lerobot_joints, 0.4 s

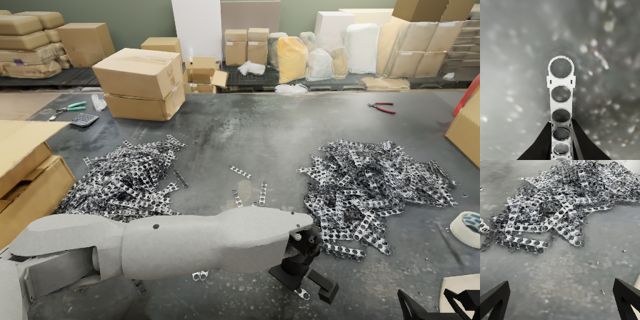R joints 45 -4 -17 146 -12 -33 7, 344 -309 122, 93 -1 -37, -1 -100 2, 89. L joints 64 27 -92 -107 -21 41 82, 422 -59 12, 0 -1 -100, -76 65 -1, 17. Torso joints -236. Base. Camera 155 59 637, 77 1 -64, 0 -100 -1
{"right_j1.pos": 45.5, "right_j2.pos": -4.3, "right_j3.pos": -16.9, "right_j4.pos": 145.8, "right_j5.pos": -11.5, "right_j6.pos": -33.4, "right_j7.pos": 6.8, "right_grip.pos": 99, "left_j1.pos": 64.4, "left_j2.pos": 27.1, "left_j3.pos": -91.5, "left_j4.pos": -106.9, "left_j5.pos": -21.3, "left_j6.pos": 40.9, "left_j7.pos": 82.0, "left_grip.pos": 19, "t1.pos": -236.3, "forward.pos": 0.0, "left.pos": 0.0, "turn_left.pos": 0.0}

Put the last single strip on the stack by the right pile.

{"right_j1.pos": 45.5, "right_j2.pos": -4.3, "right_j3.pos": -16.9, "right_j4.pos": 145.8, "right_j5.pos": -11.5, "right_j6.pos": -33.4, "right_j7.pos": 6.8, "right_grip.pos": 99, "left_j1.pos": 67.3, "left_j2.pos": 26.8, "left_j3.pos": -89.9, "left_j4.pos": -105.1, "left_j5.pos": -19.5, "left_j6.pos": 36.7, "left_j7.pos": 84.0, "left_grip.pos": 15, "t1.pos": -236.3, "forward.pos": 0.0, "left.pos": 0.0, "turn_left.pos": 0.0}
